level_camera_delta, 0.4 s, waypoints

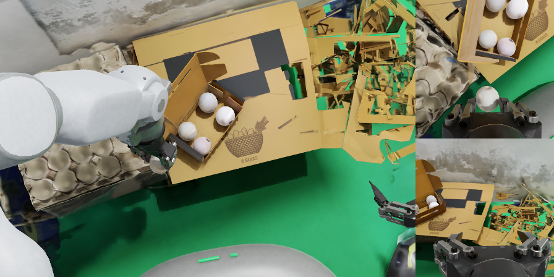R 347 1001 189, -30 60 74, 93 1 37, 97. L -100 1102 227, 5 98 -17, 92 -11 -38, 38. Camera 1382, 0 97 25, 100 0 0

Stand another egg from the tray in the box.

L578502500505470501493
